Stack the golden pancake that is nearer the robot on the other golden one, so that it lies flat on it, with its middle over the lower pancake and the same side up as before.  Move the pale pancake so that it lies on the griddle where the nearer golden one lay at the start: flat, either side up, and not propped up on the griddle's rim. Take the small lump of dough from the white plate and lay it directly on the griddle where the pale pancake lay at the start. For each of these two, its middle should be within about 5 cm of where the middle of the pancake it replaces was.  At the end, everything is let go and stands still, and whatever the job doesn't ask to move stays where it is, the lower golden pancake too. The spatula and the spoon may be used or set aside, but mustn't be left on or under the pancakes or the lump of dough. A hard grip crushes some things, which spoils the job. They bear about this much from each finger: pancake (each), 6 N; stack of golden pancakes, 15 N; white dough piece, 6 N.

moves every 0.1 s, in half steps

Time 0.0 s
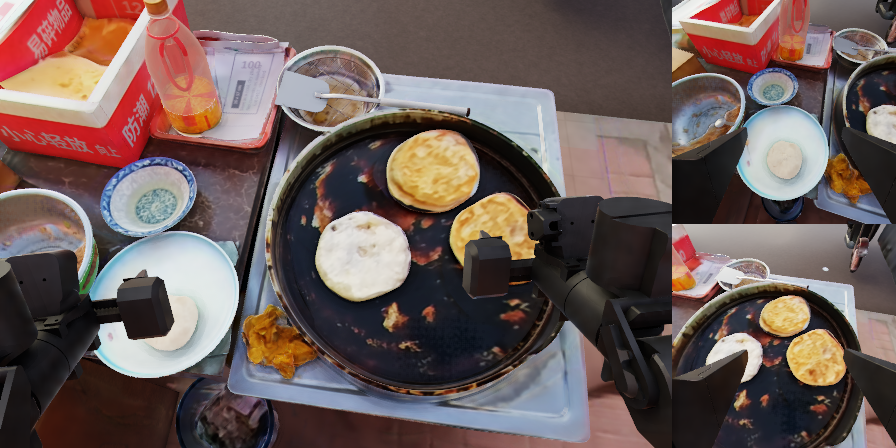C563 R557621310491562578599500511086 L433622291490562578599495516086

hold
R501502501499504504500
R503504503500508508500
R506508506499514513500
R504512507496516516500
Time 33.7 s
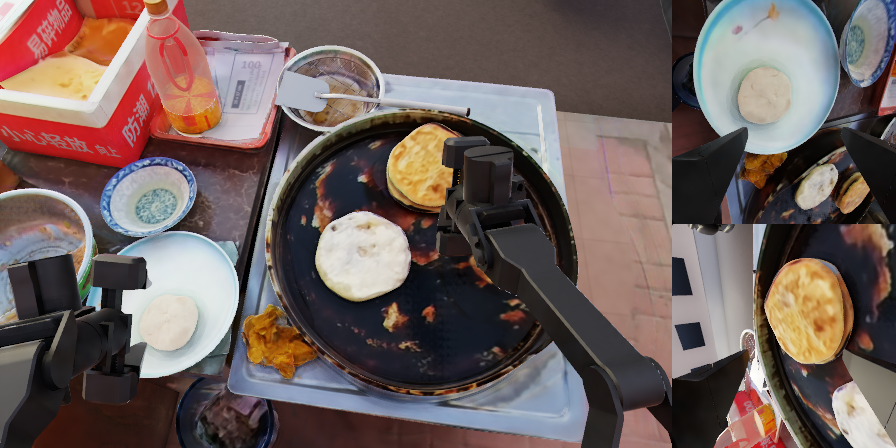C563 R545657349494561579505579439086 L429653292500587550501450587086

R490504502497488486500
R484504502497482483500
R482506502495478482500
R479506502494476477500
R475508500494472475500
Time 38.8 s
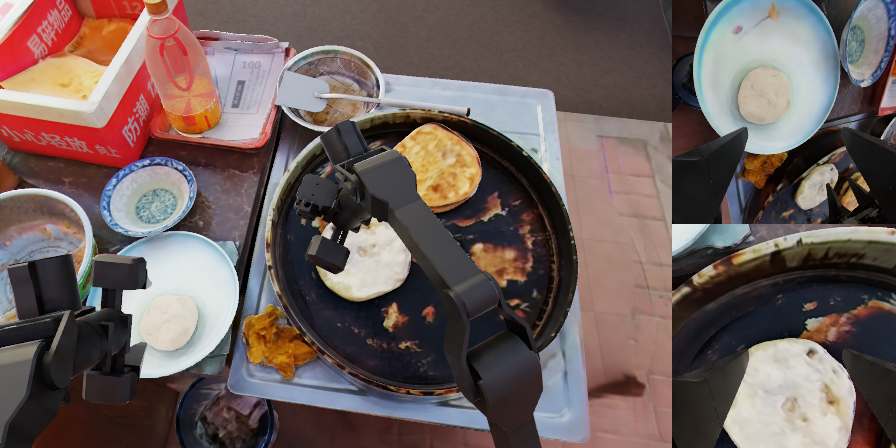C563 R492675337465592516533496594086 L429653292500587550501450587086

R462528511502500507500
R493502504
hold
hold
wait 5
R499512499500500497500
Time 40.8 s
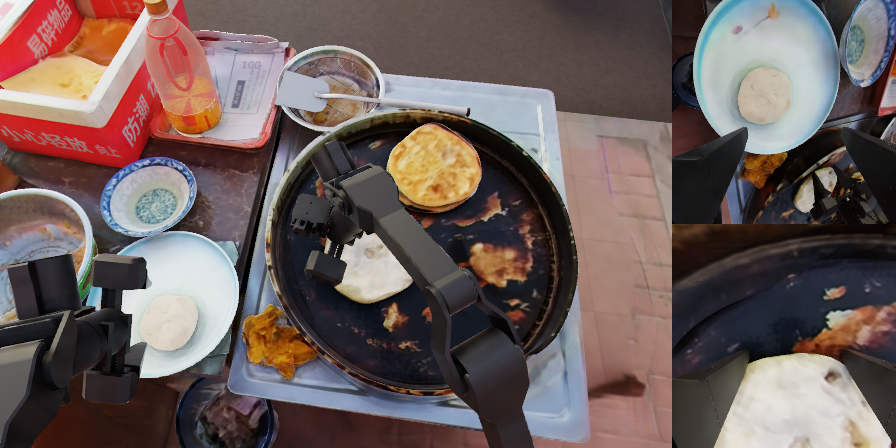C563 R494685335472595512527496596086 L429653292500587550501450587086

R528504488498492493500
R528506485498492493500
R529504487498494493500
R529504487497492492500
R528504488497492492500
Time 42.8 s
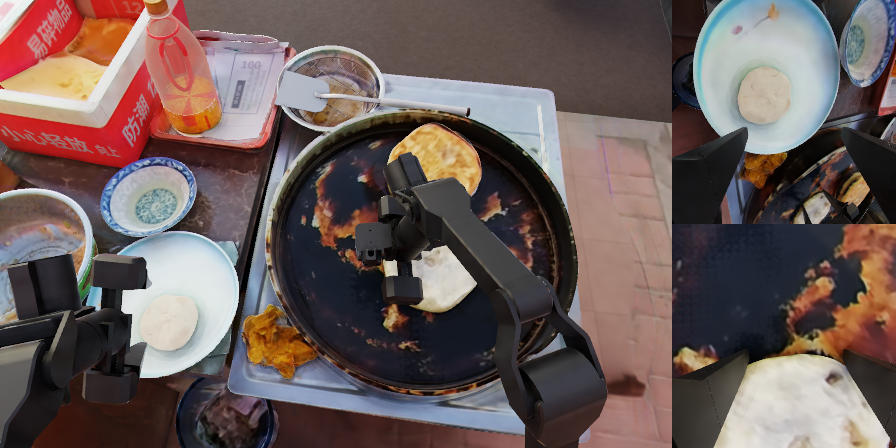C563 R520686325476597503497497600086 L429653292500587550501450587086

R520500497500494500500
R520500500500494500500
R525502500499494499500
R531500499499492499500
R534502499500492500500
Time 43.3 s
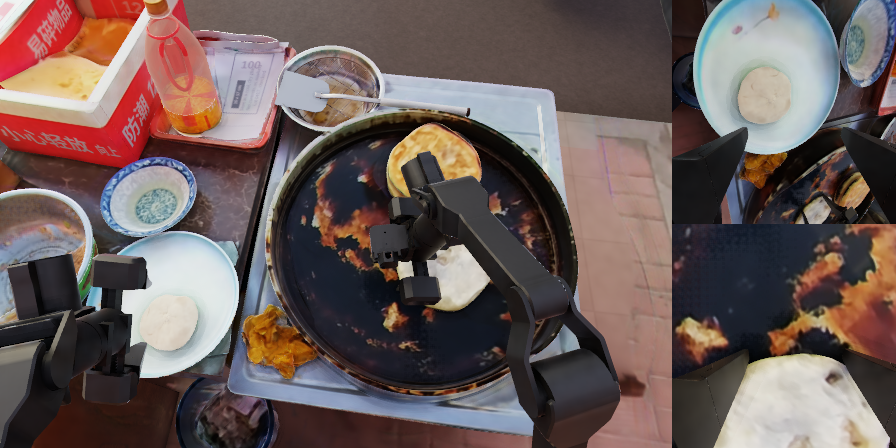C563 R526686325476597501492497600086 L429653292500587550501450587086

R533500501500494500500
R534500499500494500500
R532500498500492500500
R531502499500494500500
R530502504500494500500
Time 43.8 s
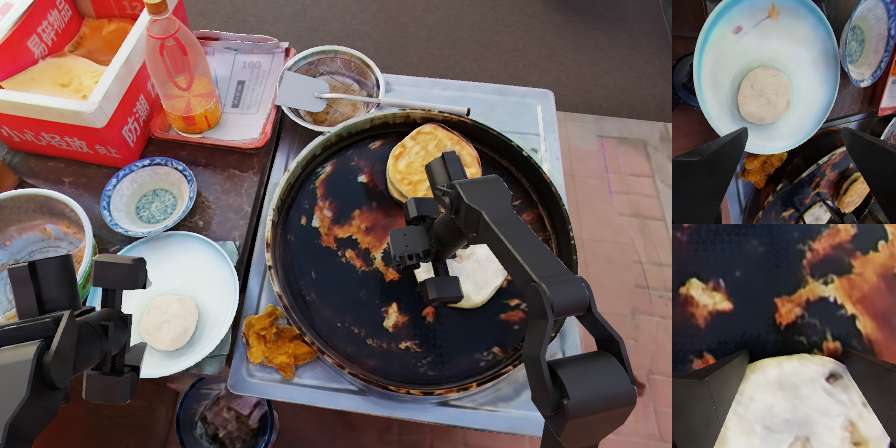C563 R533685325475597500486497599086 L429653292500587550501450587086

R534500505
R531500505499494499500
R530500504499494499500
R531500505500494500500
R531500505500494500500
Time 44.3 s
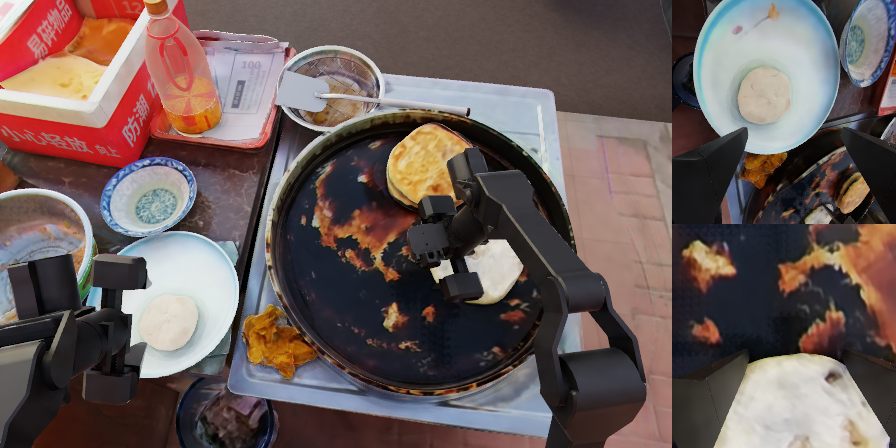C563 R541685326475597498481497598086 L429653292500587550501450587086

R520502502
R520500505
R526500508500498500500
R531500511
R531500511500496500500
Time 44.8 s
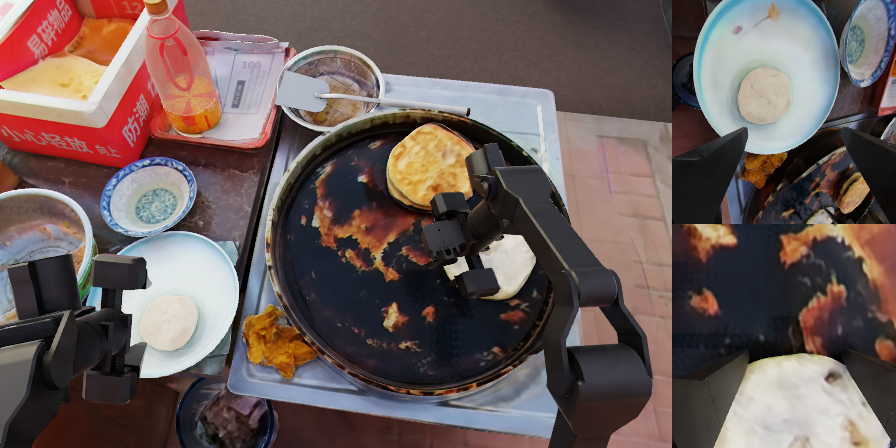C563 R547685327475597497479497598086 L429653292500587550501450587086

R530500509
R530500509500496500500
R530500509
R521502507
R506490503
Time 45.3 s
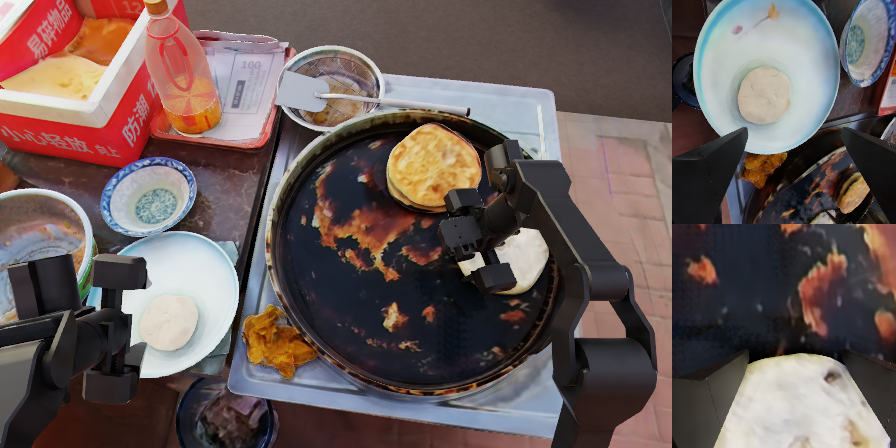C563 R553685329475597497477497597086 L429653292500587550501450587086

R493480499
R489474497
R487472499
R487470499
R490476499
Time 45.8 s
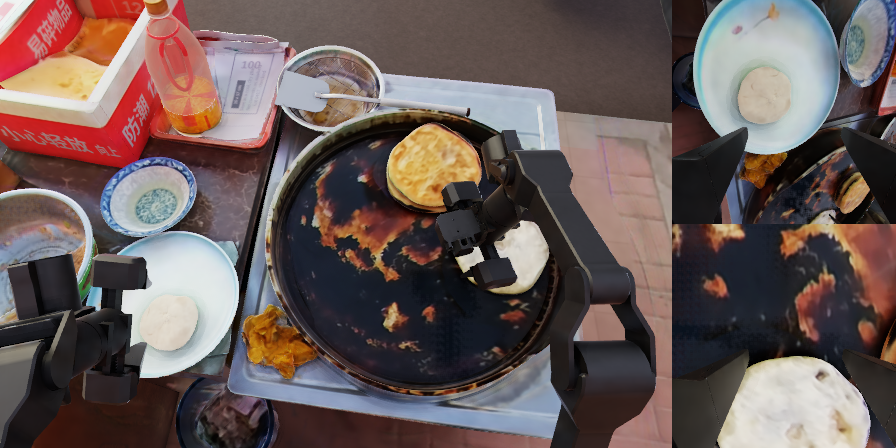C563 R550679329476597496476498597086 L429653292500587550501450587086

R496476499500500500466
R500474500500500500466
R500470500500500500480
R500474500
R500484500
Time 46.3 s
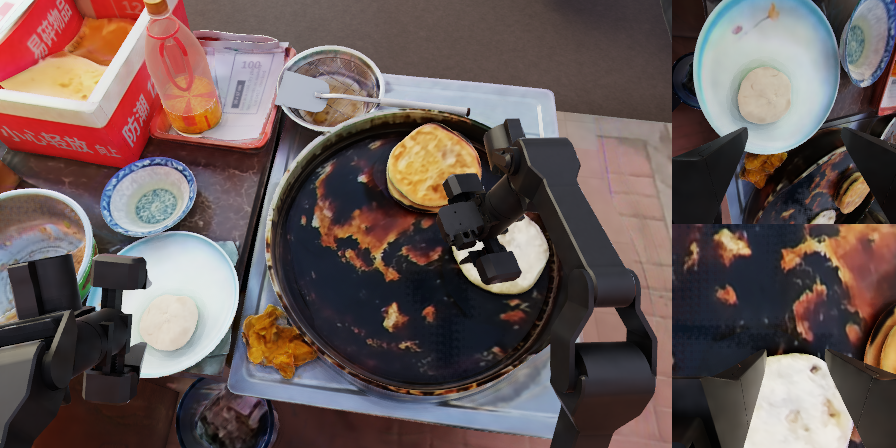C563 R550673328476597496476498597052 L429653292500587550501450587086

R501496501
hold
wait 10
L499522501
L499570501
L500606494
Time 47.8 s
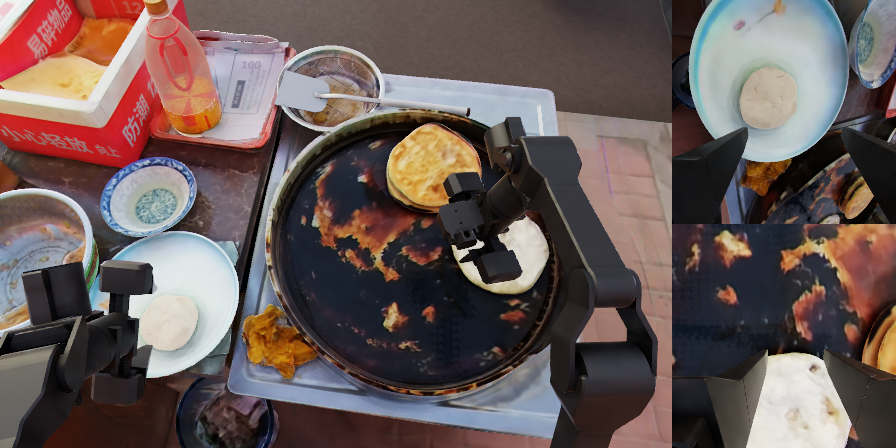C563 R550672329476597496476498597051 L429662292500587550501450587086

L501594490
L501544493
L500508500
hold
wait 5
L501512504
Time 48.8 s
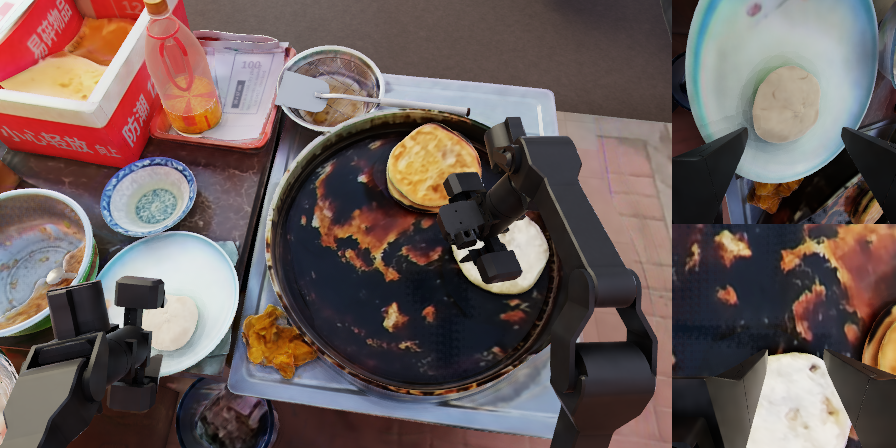C563 R550672329476597496476498597051 L429671291500587550501450587086

L500522508
L499520504
L502512513
L502512521
L502512527
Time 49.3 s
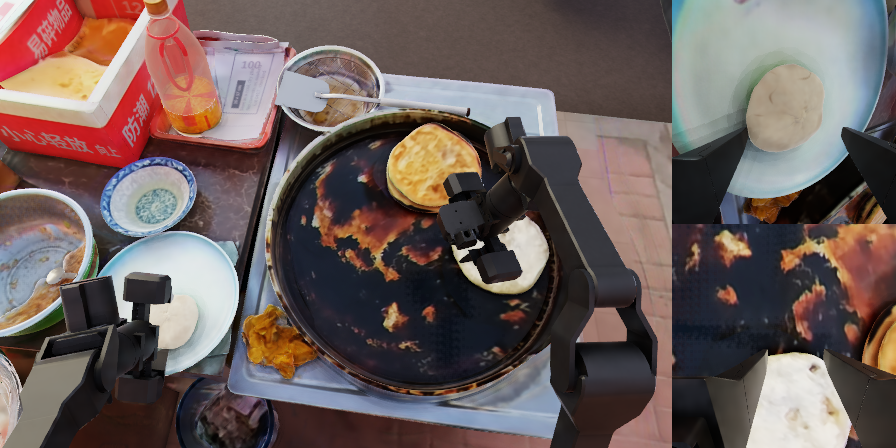C563 R550672329476597496476498597051 L430675294501587550502450587086

L502506527
L502502530
L502500532
L501500531
L502500530
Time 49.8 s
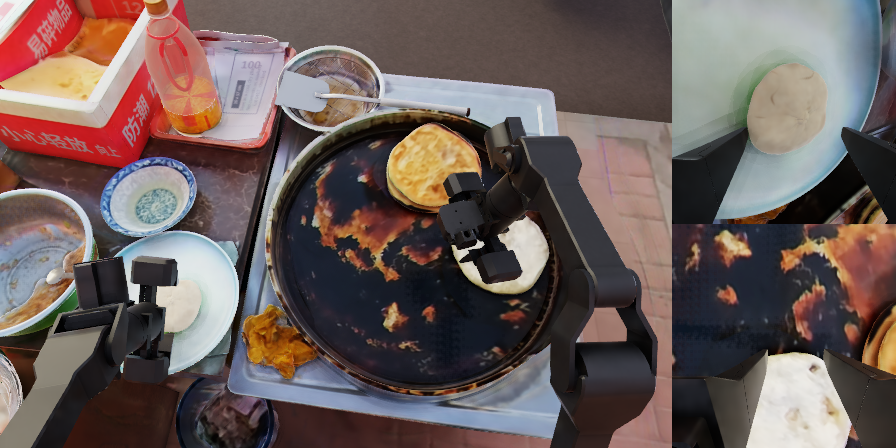C563 R550672329476597496476498597051 L430676302501587550502450587086

L503500525
L502500524
L500500525
L500500525
L502500521
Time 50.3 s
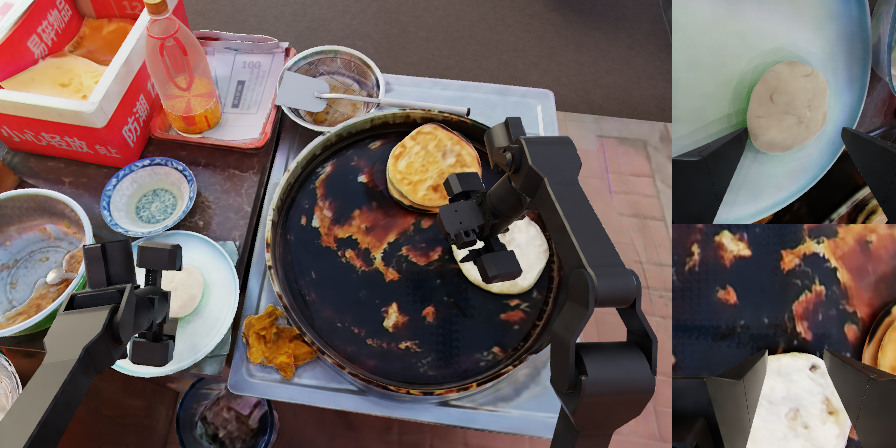C563 R550672329476597496476498597051 L431676308501587550502450587086

L500500520
L502500518
L500500517
L500500514
L499500513
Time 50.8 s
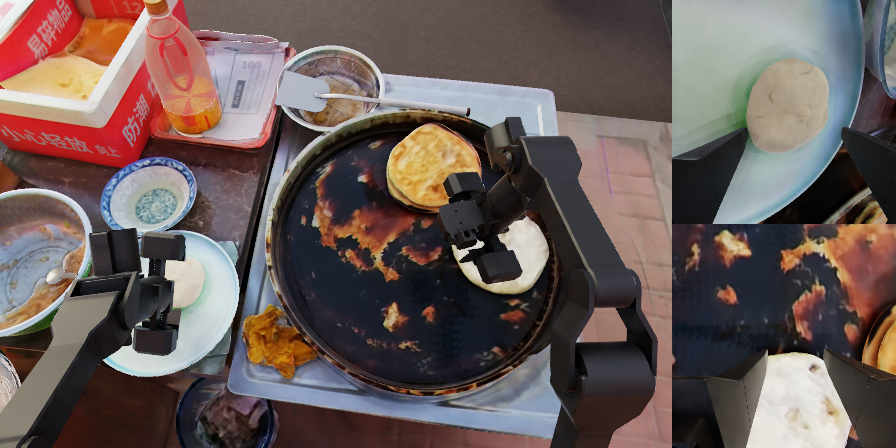C563 R550672329476597496476498597051 L431676312501587549502451587086

L497500506499504501500
L492498500500508500500
L493498496500510500500
L491500494500510500500
L491500494500510500500
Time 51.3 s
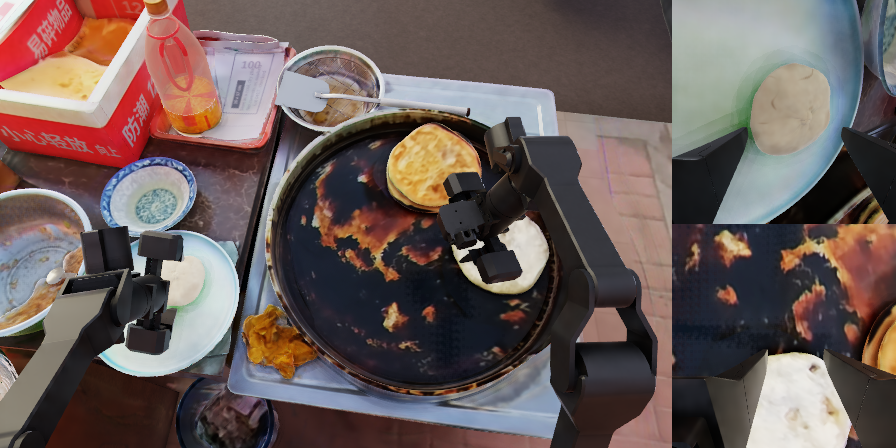C563 R550672329476597496476498597051 L430676311504587549508451587086

L493498496500508500500
L493496496500508500500
L494500497
L496498499500518500500
L494498500500532500500
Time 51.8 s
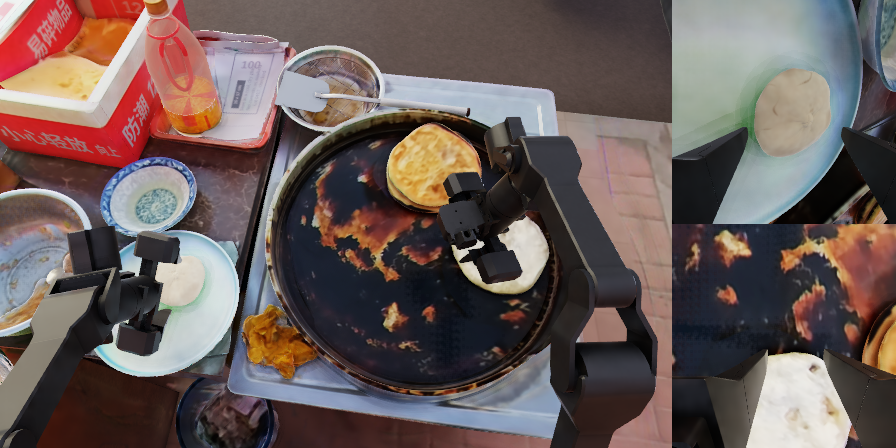C563 R550672329476597496476498597051 L428676311509587548517451585086

L496498501500524500500
L494498500500524500500
L493498502500530500500
L494500500500524500500
L499502499500508500500
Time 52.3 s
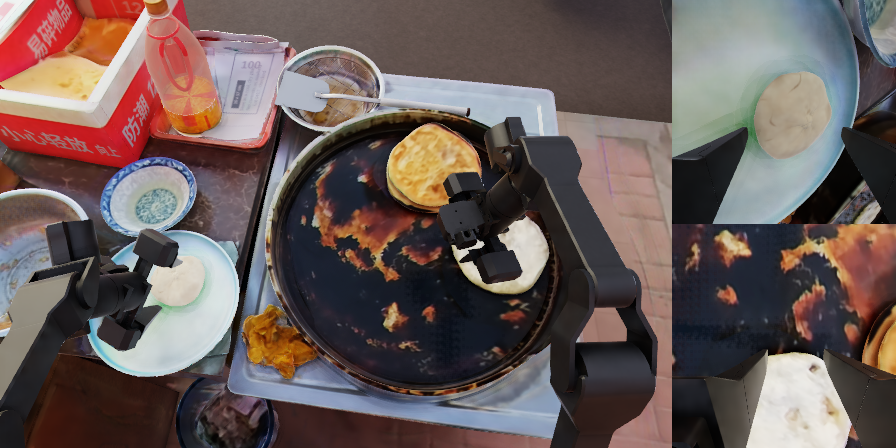C563 R550672329476597496476498597051 L427675311520587545535451580086

hold
hold
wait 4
L499502501
L499506501
L497508503
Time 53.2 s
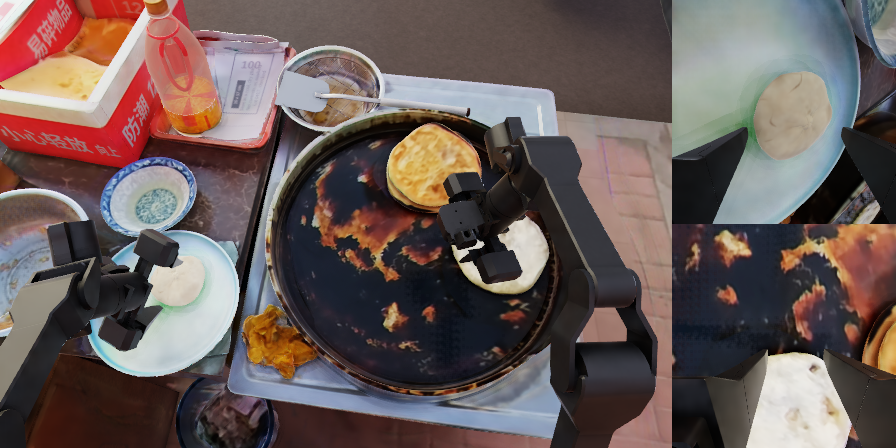C563 R550672329476597496476498597051 L427676311520587545534451580086

L496510501
L497510500
L497510500
L499510501
L499510501
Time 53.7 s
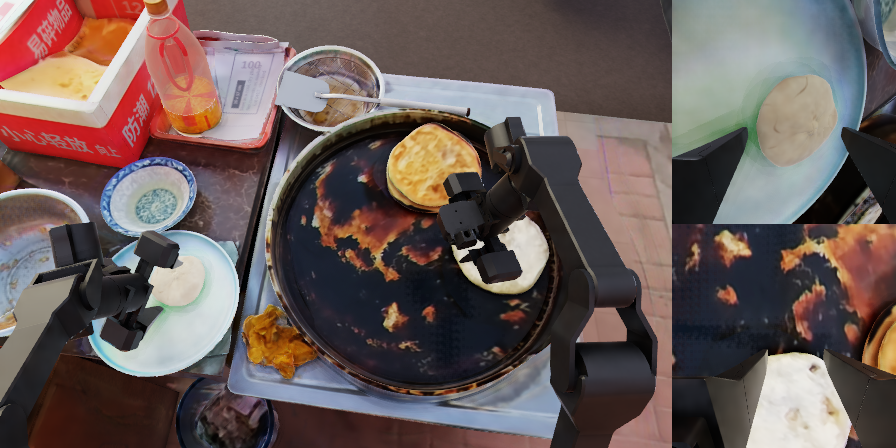C563 R550672329476597496476498597051 L427678311520587545534451580086

L497508500
L500508500
L499506499
L499506499
L501506499
L500506500
L501506499
L499506499
L499506499
L499506499
L501506499
L500506497
L499506499
L499506499
L500506500
L501498499
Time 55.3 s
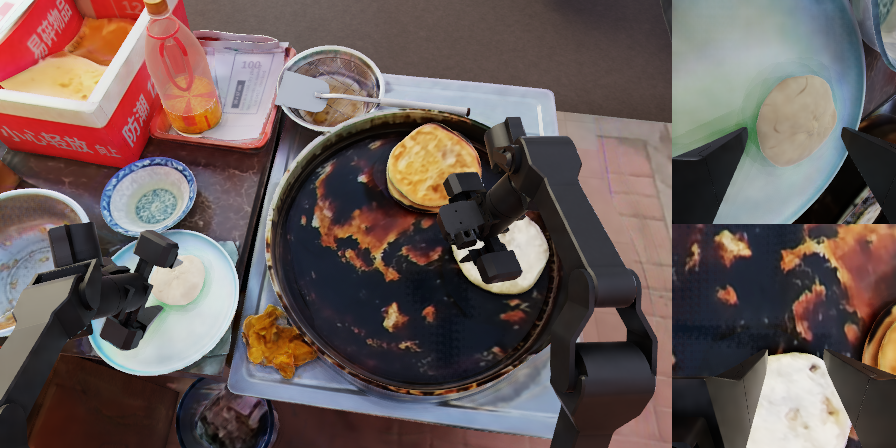C563 R550672329476597496476498597051 L427678311520587546534450580086

L500488500
L503494506
L504498510
L506500511
L504502510
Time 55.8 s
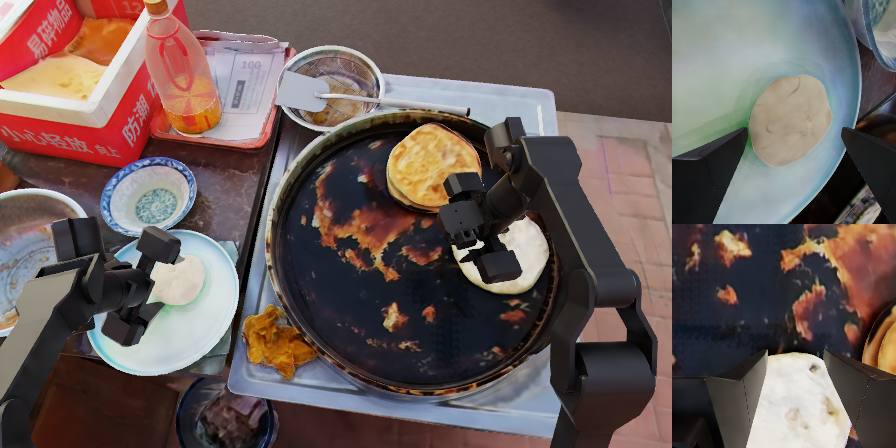C563 R550672329476597496476498597051 L427677313520587545535451580086

L504502510
L504502507
L504498510
L504498510
L504500510
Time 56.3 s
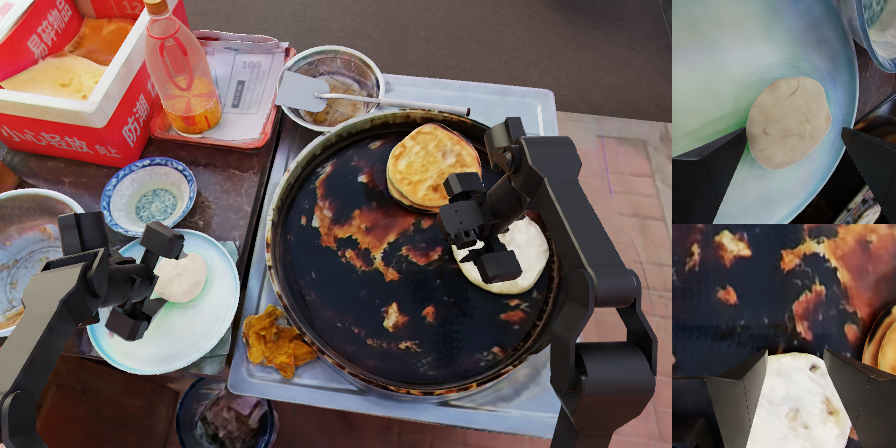C563 R550672329476597496476498597051 L428677315520587545534451580086

L504500510
L506502508
L506500508
L504500510
L504500510
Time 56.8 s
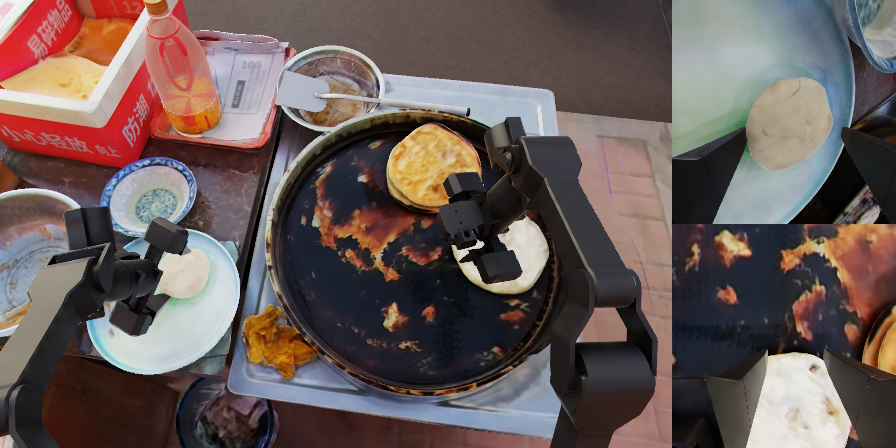C563 R550672329476597496476498597051 L429678317520587545534451580086

L503500506
hold
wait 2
L501498504
L504500507
L503498508
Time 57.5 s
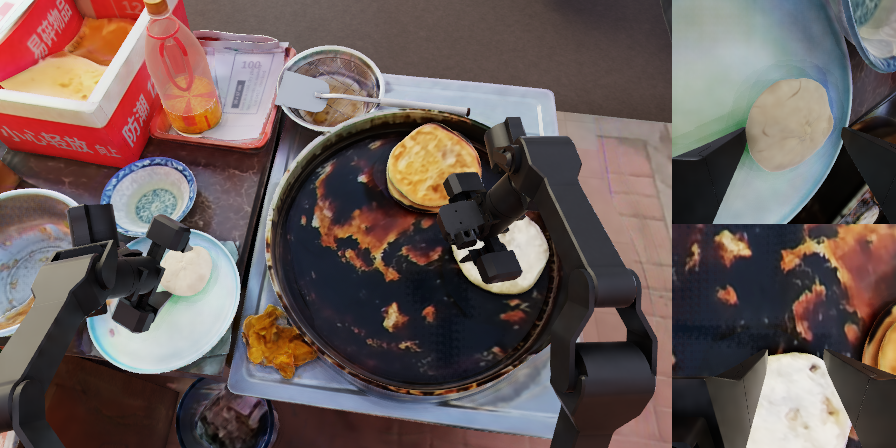C563 R550672329476597496476498597051 L430678318520587545535451580086

L501500504
hold
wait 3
L501498501
L501494504
L502488507
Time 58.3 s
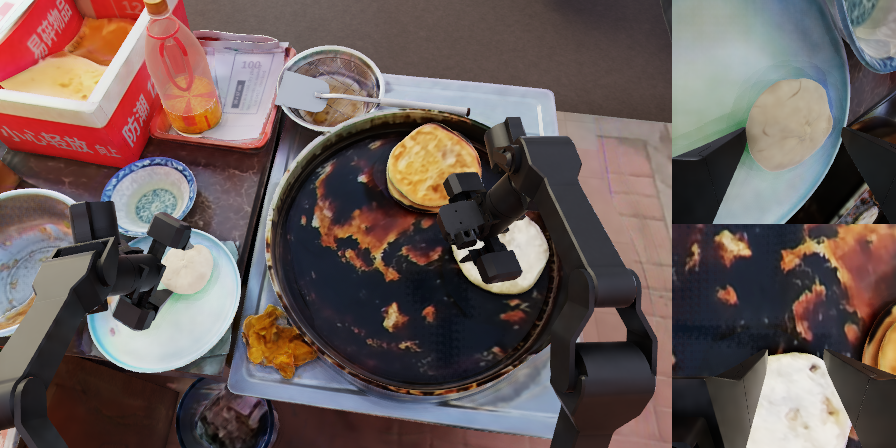C563 R550672329476597496476498597051 L430677319520587545534451580086

L504482507
L504476507
L503472508
L503468508
L503480506
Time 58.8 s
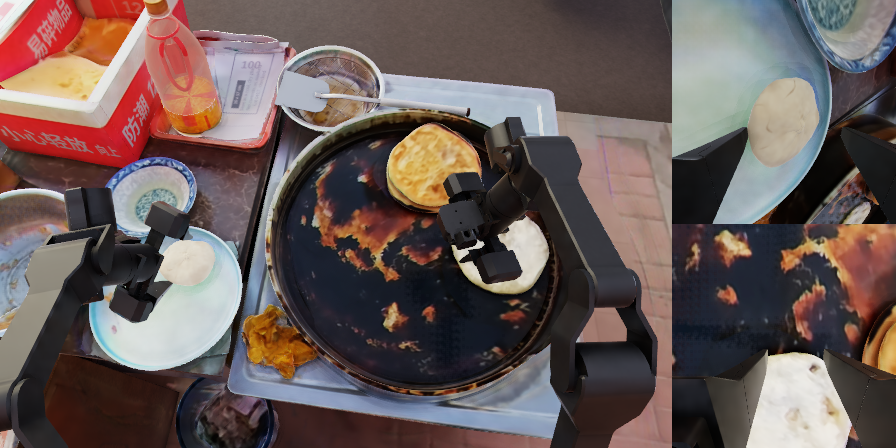C563 R550672329476597496476498597051 L431671321520587545534451580086

L504482507
L504480510
L504480510
L504480510
L506480511
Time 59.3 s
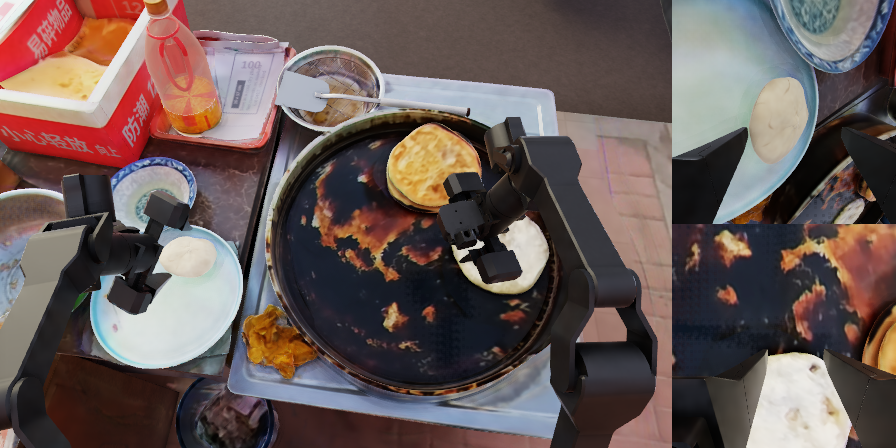C563 R550672329476597496476498597051 L432666323520587545534451580086

L507478513
L507478513
L509480517
L509478520
L509480520
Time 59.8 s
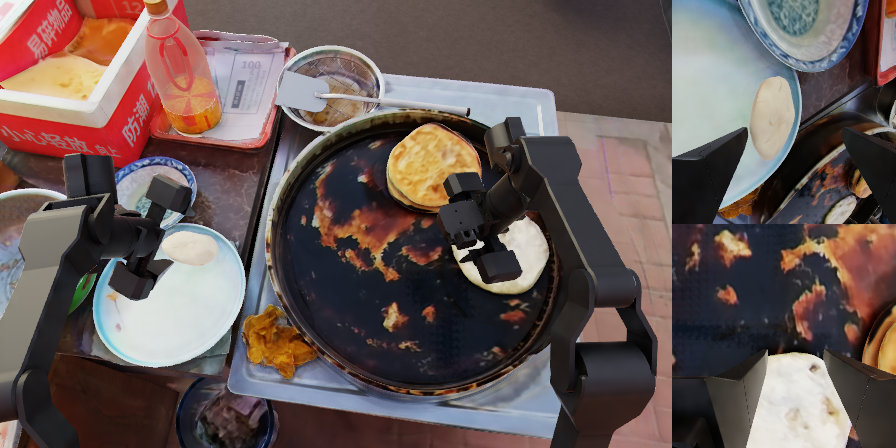C563 R550672329476597496476498597051 L434661327520587545535451580086

L510480518
L509484517
L509486517
L512486520
L510488518
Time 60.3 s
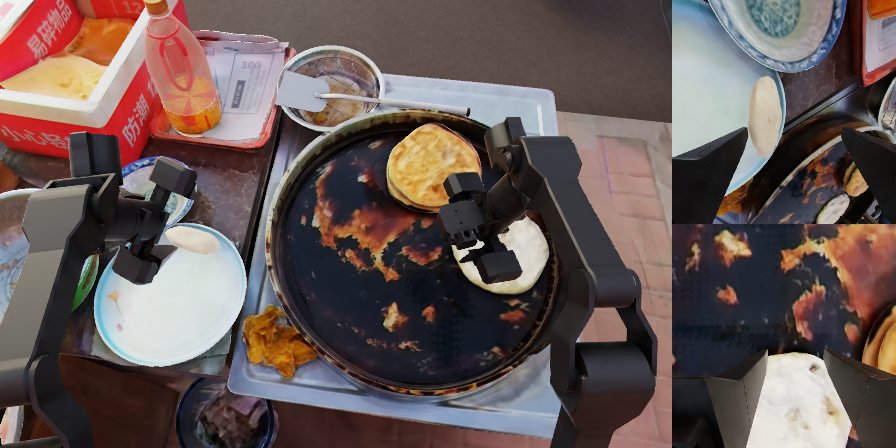C563 R550672329476597496476498597051 L436656332519587545535451580086

L504496510
hold
hold
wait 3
R496500504503500500500
R483504509504502499500
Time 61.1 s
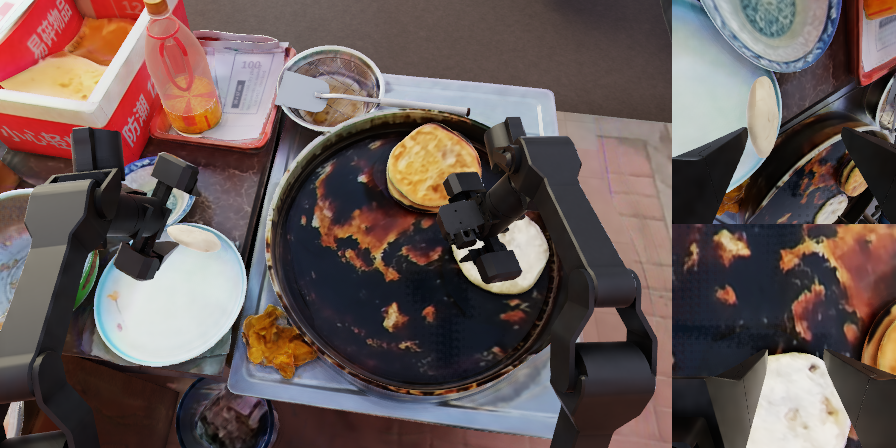C563 R549672329476597497476497597051 L437656332519587545535451580086

R468504516510506498500
R447502524514508497500
R430500530520512500500
R413496533524514501500
R394494529527516507500
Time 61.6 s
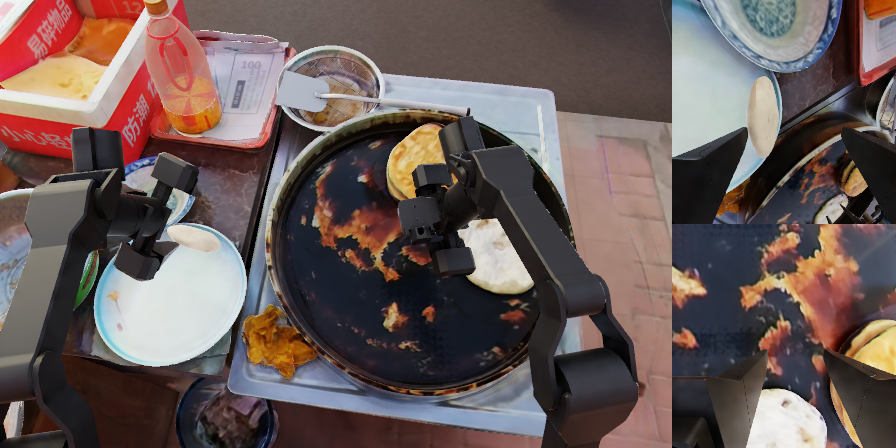C563 R533673336477596514485482597051 L437656332519587545535451580086

R379486528528518511500
R367482519530520518500
R357472510530520524500
R350464494529518531500
R347456483525518538500
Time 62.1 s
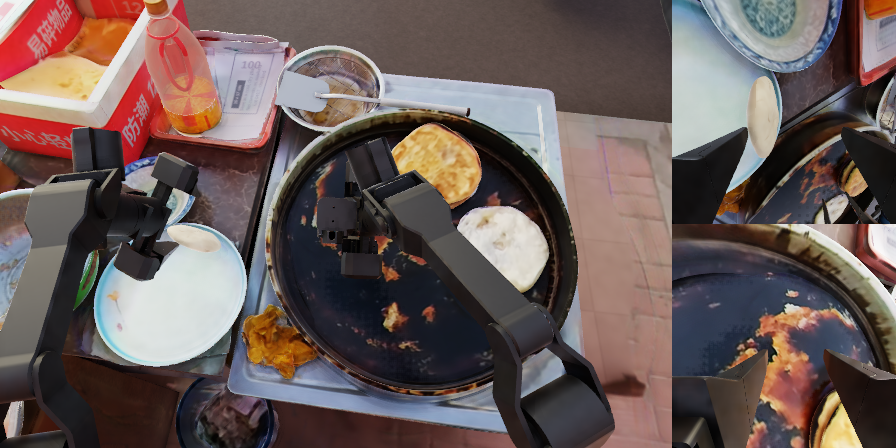C563 R498666339465584542507457590051 L437656332519587545535451580086

R348450470522516543500
R354446456516514546500
R363442443514512549500
R376440433508510549500
R391442431505506549500
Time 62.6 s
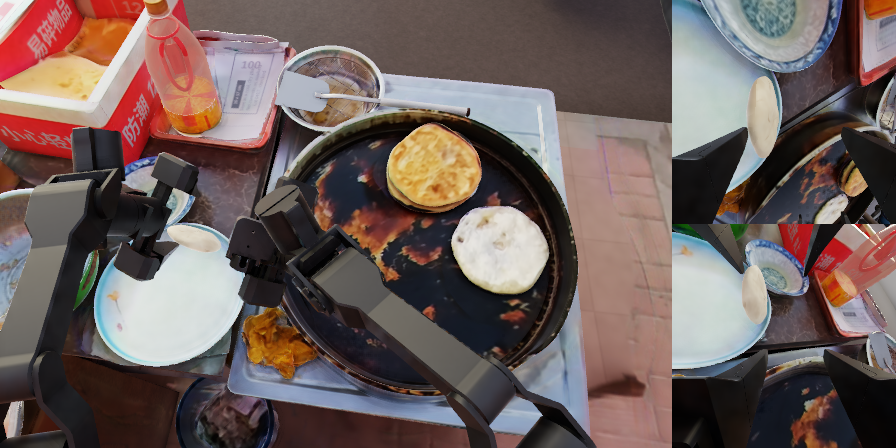C563 R464652326442558557535455582051 L437656332519587545535451580086

R408446431501504545500
R427452435499502541500
R441458440498500534500
R460468455496498524500
R477480475497500514500
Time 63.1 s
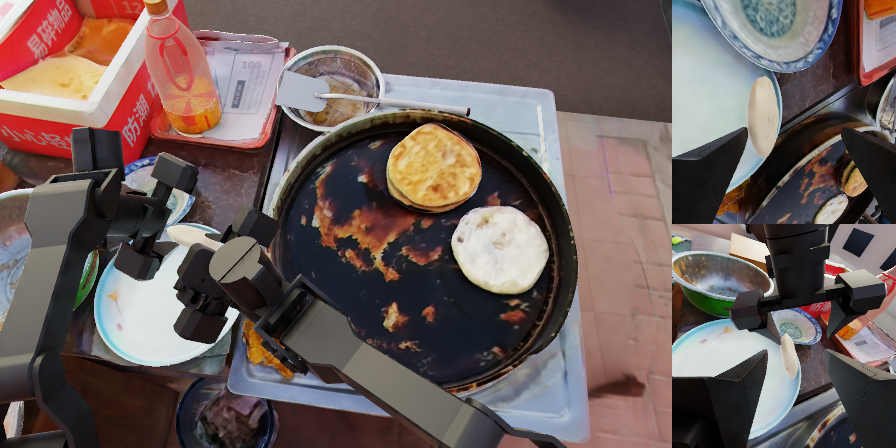C563 R448642312428540557547468582051 L437656332519587545534451580086

R491492492
R497498497
hold
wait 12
R499514507503498500500
R493548527504494501500
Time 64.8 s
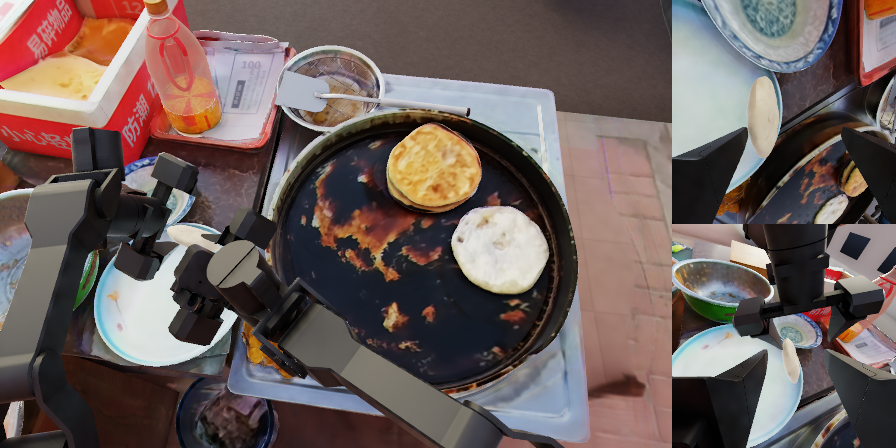C563 R447643313427538557548469582051 L437656332519587545534451580086

R491588550507492501500
R495612554508488500500
R502606547508490500500
R506572531507492501500
R503534511
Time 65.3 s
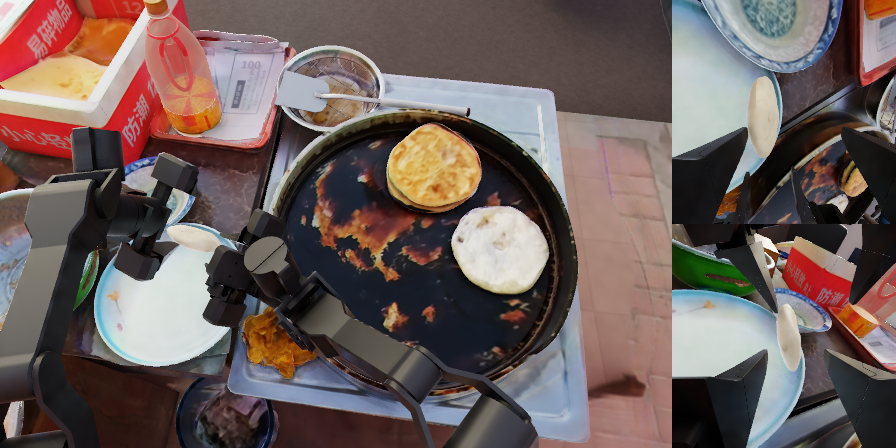C563 R448664323423534554542464583051 L437656332519587545534451580086

R500508503
hold
hold
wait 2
R493506507500500500494
R483510514501500499494
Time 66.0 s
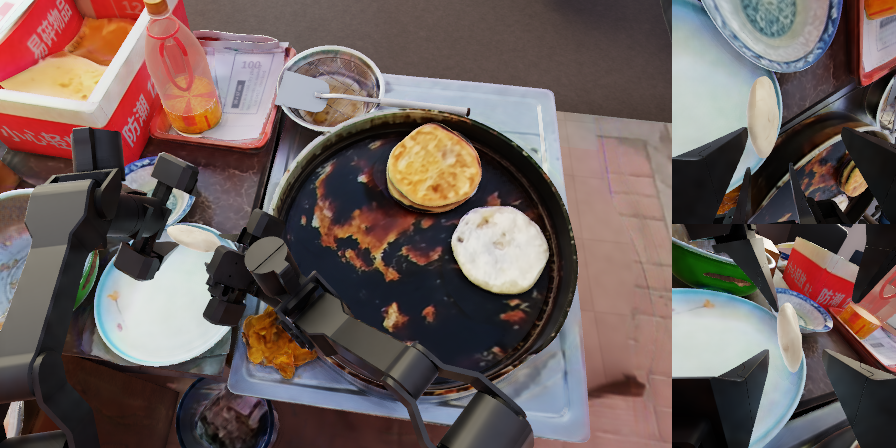C563 R446665324423533554542464583045 L437656332519587545534451580086

R476512516
R479512516501498499500
R479508513
R485510513504498499500
R485510510
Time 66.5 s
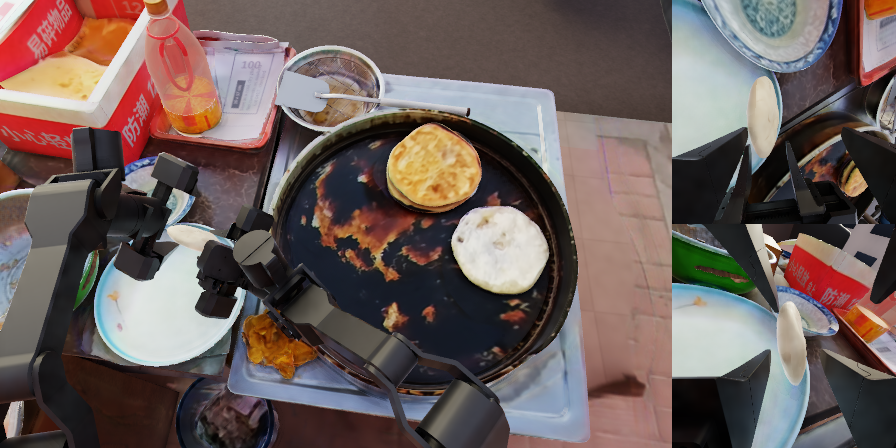C563 R442668328422534553540462583045 L437656332519587545534451580086

R487508510501500499493
R486506509500500500493
R487506507
R487506507501498499500
R490506507
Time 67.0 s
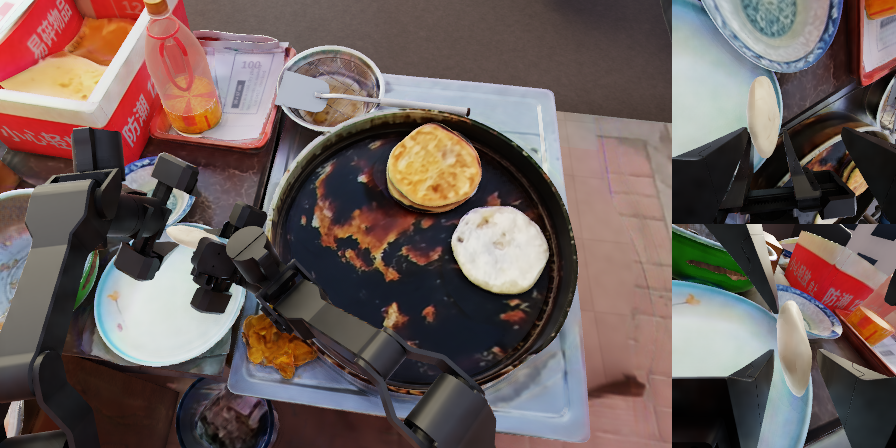C563 R439670330422534553540461583039 L437656332519587545534451580086

R492506506
R494506506
R493504504
R492504503
R492502506503500500500
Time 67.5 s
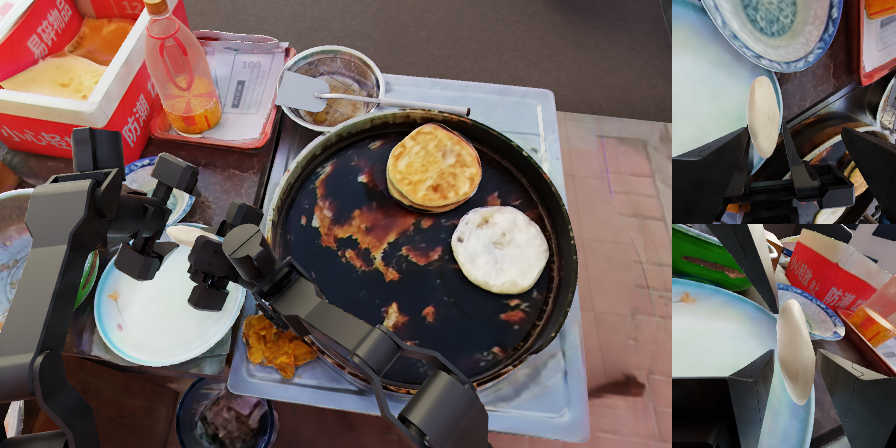C563 R437671331422534553539461583038 L437656332519587545534451580086

R493504507
R494504506
R493506504
R493502504
R492506503501498499500
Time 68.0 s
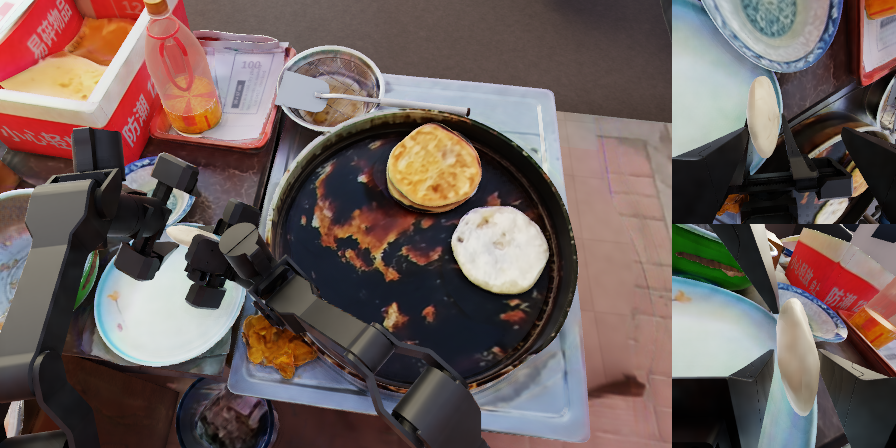C563 R435672332422533553539460583038 L437656332519587545534451580086

R493502504
R493504502
R499502501500500500488
R499502499500500500488
hold
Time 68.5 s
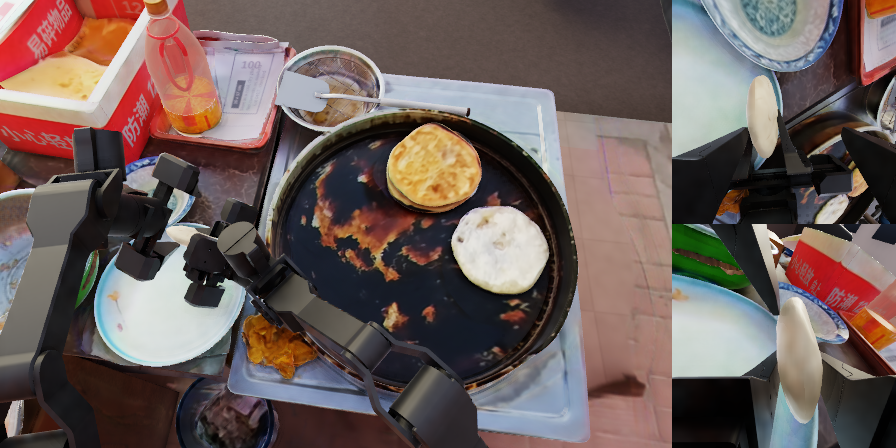C563 R435673333422533553539459583026 L437657332520587545535451580086

hold
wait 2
R500500500500500500492
R500498500500500500492
R500500500500500500493
hold
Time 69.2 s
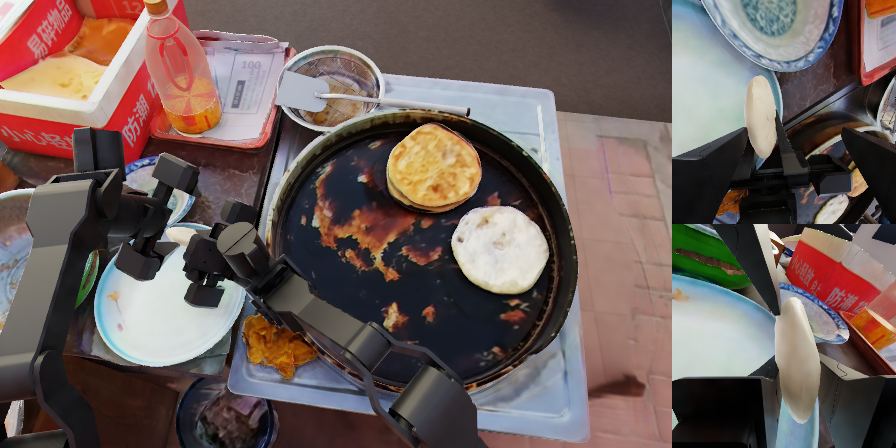C563 R434673333422533553539459583019 L437657332520587545535451580086

hold
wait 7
L481490485497494500500
L435460449496474501500
L387428402492454503500
L369418368489442503500
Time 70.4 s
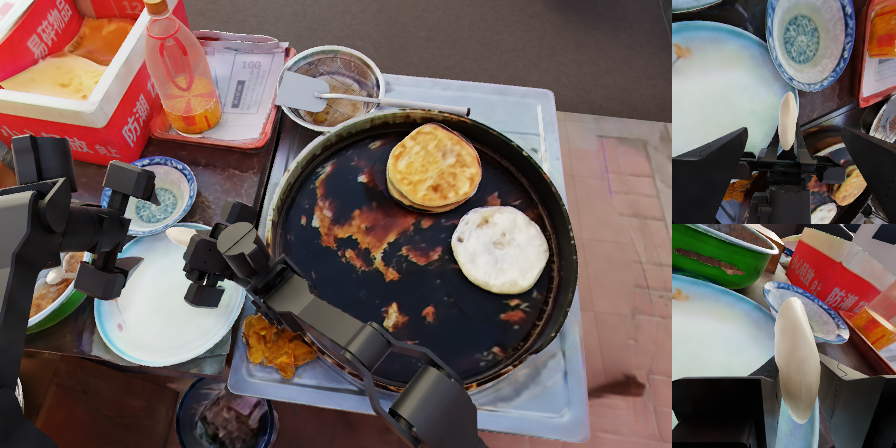C563 R434673333422533553539459583019 L422647320509589544518455587086

L390426366489444503500
L432452404493462502500
L475482457496484501500
L496498490
hold
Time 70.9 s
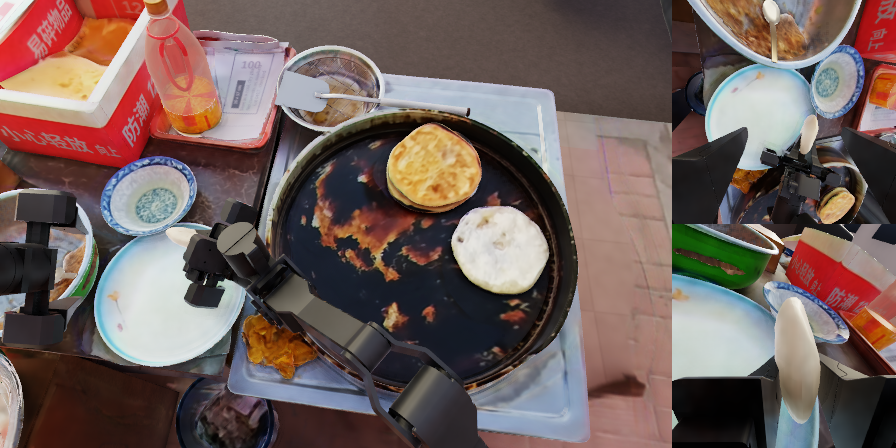C563 R434673333422533553539459583019 L410638305498591541498459591086

hold
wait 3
R503494503501500499500
R510478507507500490500
R520454508511498480500
R533434509516498471500
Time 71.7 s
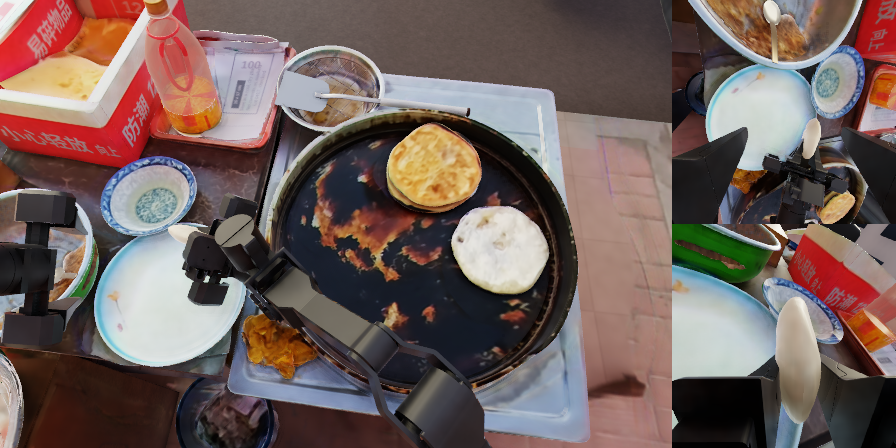C563 R437669333425539553533452581019 L409638304498591541498459591086

R543416508521496467500
R548414502521494464500
R555416498519494466500
R552424492516494469500
R545442491512496476500
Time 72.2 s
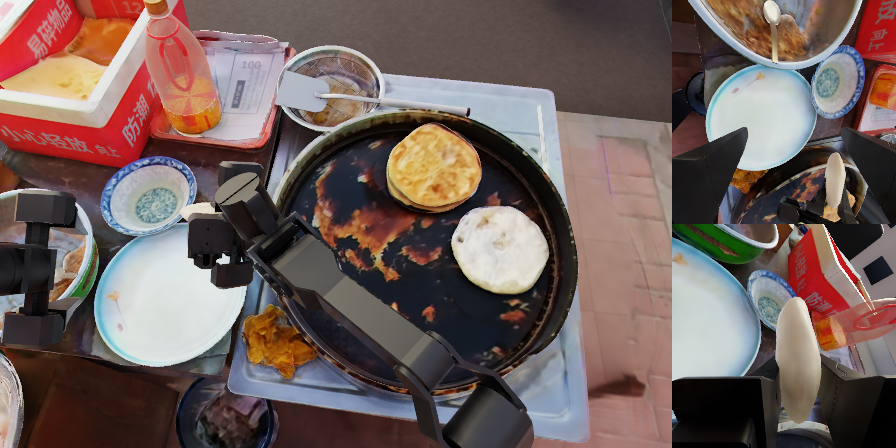C563 R449649334435551556512433574019 L409638304498591541498459591086

R528460494508496486500
R511482497504498493500
R503492500
R500494500
R500496500
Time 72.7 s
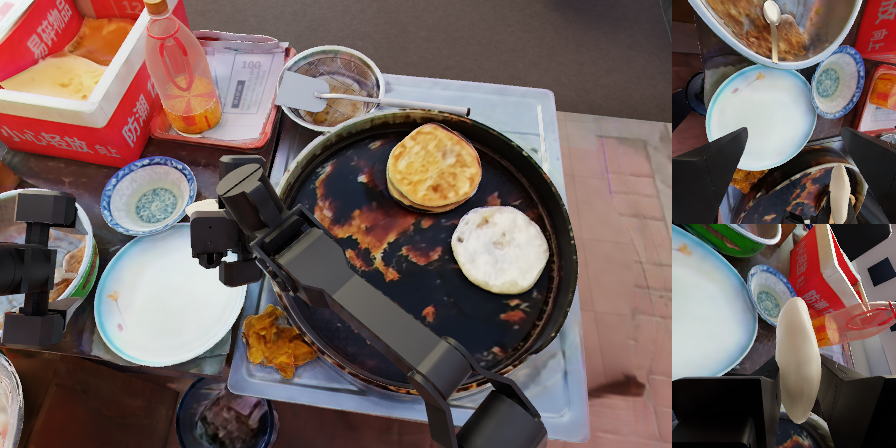C563 R451646333437553557507431572019 L409638304498591541498459591086

R500496500
R500496500
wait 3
R513502504501500499500
R545516513505502489500
R588536521509502476500
R626554525512502464500
R653564520511500457500
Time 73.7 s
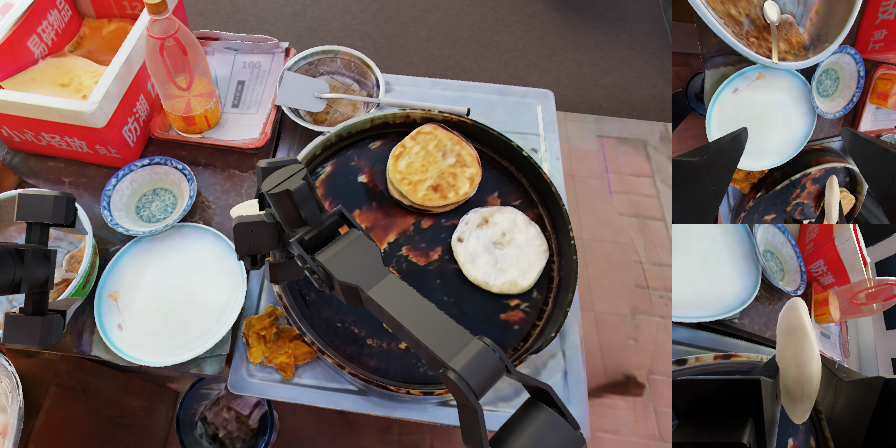C563 R471653337447559561495426568019 L409638304498591541498459591086

R663568507509500456500
R661566494506498456500
R641560483504496462500
R610548481502496469500
R568532482501498482500
